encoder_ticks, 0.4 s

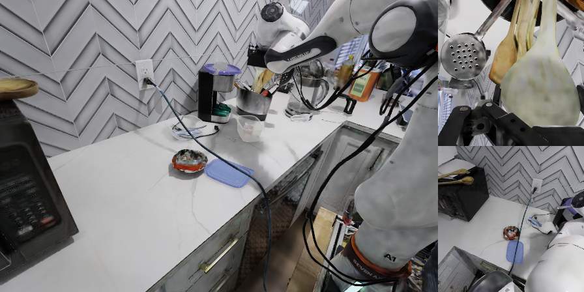R joints -42 10 9 -99 -55 148 73, 620 -467 306, 34 -73 -59, 92 39 5, 81. Camera 163 511 504, 47 -69 -55, -80 -60 7
1567,2165,2156,922,1419,3729,2878,81

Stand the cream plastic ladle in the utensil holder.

1567,2177,2147,912,1371,3765,2934,41
